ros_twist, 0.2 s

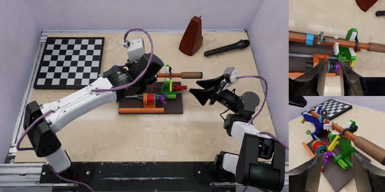R 289 -207 194, 62 78 8, 78 -59 -21, 50. L 319 -16 241, 82 -10 -57, 9 -95 30, 21. Camera -165 -13 957, 48 1 -88, 0 -100 -1

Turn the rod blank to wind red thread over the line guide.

right_twist: {linear: {x: -0.001, y: -0.027, z: -0.009}, angular: {x: 0.44, y: 0.54, z: -0.01}}
right_gripper: {position: 0.050}
left_twist: {linear: {x: 0.027, y: 0.113, z: 0.014}, angular: {x: -0.59, y: 0.35, z: 0.18}}
left_gripper: {position: 0.023}
